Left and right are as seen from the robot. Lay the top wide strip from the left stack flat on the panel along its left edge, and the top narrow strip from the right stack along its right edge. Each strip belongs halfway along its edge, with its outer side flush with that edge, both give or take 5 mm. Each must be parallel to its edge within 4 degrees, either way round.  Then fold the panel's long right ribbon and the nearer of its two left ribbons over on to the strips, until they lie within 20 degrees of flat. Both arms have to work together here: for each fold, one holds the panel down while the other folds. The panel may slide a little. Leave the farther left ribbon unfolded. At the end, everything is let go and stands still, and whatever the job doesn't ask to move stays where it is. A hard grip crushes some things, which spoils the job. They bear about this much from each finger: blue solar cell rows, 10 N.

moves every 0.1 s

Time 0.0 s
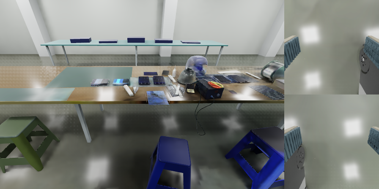C531 R614718247503598521600498499077e621619170 L397730232500597524600500501076e392615160 E500534

B500500502 E500653
E500653
E500611
E500541
E500506
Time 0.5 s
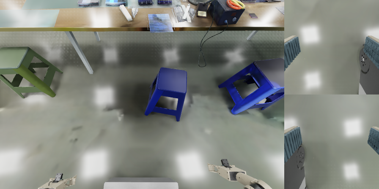C562 R612711241503598521600498499077e619612164 L395723226500597524600500501076e390608153 E500562

hold
hold
R503500500e501500500
R511500500501501499500e506498499
R523499500501503497500e512496498
R536499499502505495500e518495497
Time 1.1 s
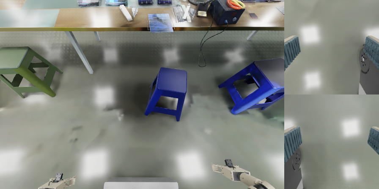C562 R619710242506597523600495495077e623611163 L395723226500597524600500501076e390608153 E500562

R547497500503506494500e523492495
R557493500504506494500e528489495
R566489502505506493500e533485494
R573484502505507492500e536482495
R578477505507507491500e539477495
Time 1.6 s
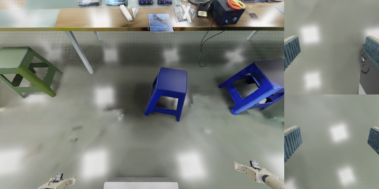C562 R654704243522593530597483481077e640602161 L395723226500597524600500501076e390608154 E500562

R582469508508506491500e542472496
R584461511509506491500e544467498
R583453516510505491500e544462501
R579445521510503492500e543457504
R573437527511501493500e542452507
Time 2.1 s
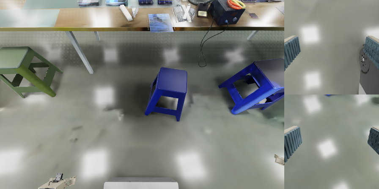C562 R697679252539581544591474468077e663582161 L395723226500597524600500501076e390608154 E500562

R565431533511499493500e539447511
R554426538510497494500e536443516
R542422544510495496500e531440520
R529421549510494497500e526438525
R514423552508493499500e520437530
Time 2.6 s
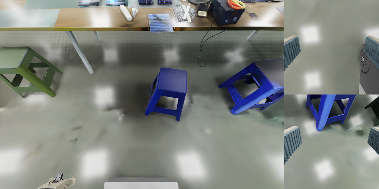C562 R720638276540568562592474469077e679551171 L395723226500597524600500501076e390608154 E500562

R499426555506490500500e513436534
R484431557504489501500e506437538
R470438555501489503500e499439542
R457445554500488504500e493442544
R446455549497488504500e486447545
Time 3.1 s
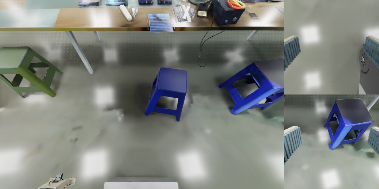C562 R704605305521567571598482488077e680519193 L395723226500597524600500501076e390608154 E500562

R438463543495488504500e480450547
R432473537493488505500e475457546
R427482530491489505500e471461546
R426490522490490504500e467467544
R426497514489491503500e464472541
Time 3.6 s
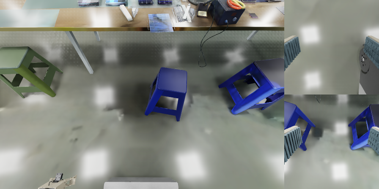C562 R666594321501579562599492510077e665497217 L395723226500597524600500501076e390608153 E500562

R427503507487492502500e462477539
R431506500487493502500e462481536
R437509495488494501500e462485531
R442512490488495500500e463489528
R448512487488496499500e465492524
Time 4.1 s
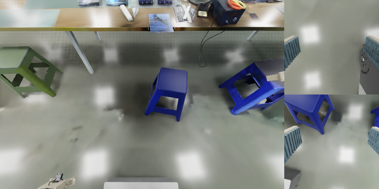C562 R634598320493590543598498521077e647488233 L395723226500597524600500501076e390608153 E500562

R456512486489497499500e468494520
R463511486491497499500e472496516
R470510486492498499500e476498513
R476508488494499499500e481499510
R484505492496499499500e487499506
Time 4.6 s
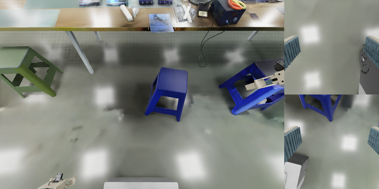C561 R615603320493596526597500525077e633485250 L396722233500597524600500501076e391607161 E500562

R491503495e493500503
R497501498e497500501
hold
hold
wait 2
L498500499e499500500
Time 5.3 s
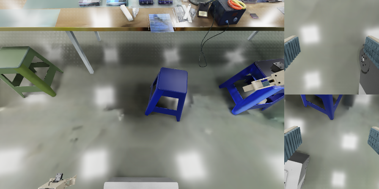C561 R613603319493596525597501525077e632485250 L396722233500597524600500501076e391607161 E500562

L491500498499499501500e495499500
L481501497499498501500e489499501
L471500497499497502500e483498501
L462499495498496503500e477497502
L455497496497494503500e472495504
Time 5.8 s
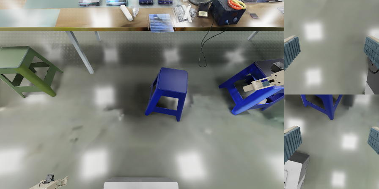C561 R613603319493596525597500525077e632485250 L381722231495598521600503507076e382606162 E500562

L447495497497493504500e468494505
L440491501499493505500e465491506
L434486505499493505500e461488509
L431481509499492505500e458486512
L429475515500491506500e457483515
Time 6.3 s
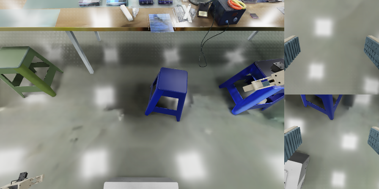C561 R613603319493596525597500525077e632485250 L347714233484597517597512522076e362599167 E500562

L428469522501491506500e456479518
L429463529503490505500e456476522
L433456537504491505500e456472525
L439449544505491505500e458468530
L446443551506492504500e461465533
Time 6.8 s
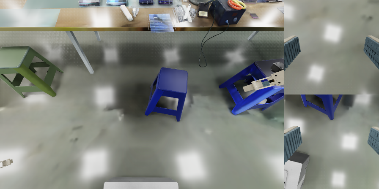C561 R613603319493596525597500525077e632485250 L311691252472594519589518541076e339585181 E500562

L455439557507493503500e465462537
L466435563508493503500e469459540
L479432567508495502500e474457543
L493431570508496500500e480455545
L506430570508497499500e486454546
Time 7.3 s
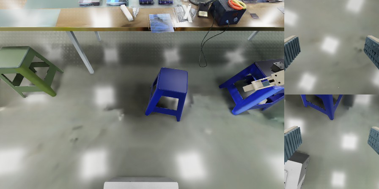C561 R613603319493596525597500525077e632485250 L299659283468591528584513553076e325565200 E500562

L520431569508499498500e492452547
L534434566507500496500e498452547
L547438561506501496500e505454547
L558444555504503496500e511455546
L566448547503504495500e516455544
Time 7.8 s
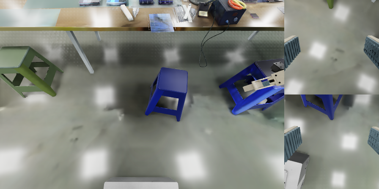C561 R614603319493596525597500525077e632485250 L324623319476589539584499553076e327537227 E500562

L574454538502504494500e521458541
L579461528500505495500e526461539
L581468518498506496500e530464537
L582475508496506496500e532467533
L580481499495506496500e534470529
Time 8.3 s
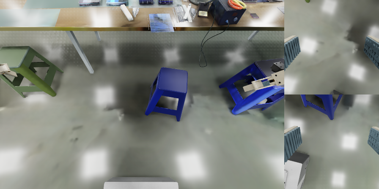C561 R614603319493596525597500525077e632485250 L367605329489592537589492546076e342518247 E500562

L576487491495506497500e535473525
L570491484494505498500e535477522
L564495479493505499500e535480519
L557498476493505500500e533483516
L550500473494504500500e531486513
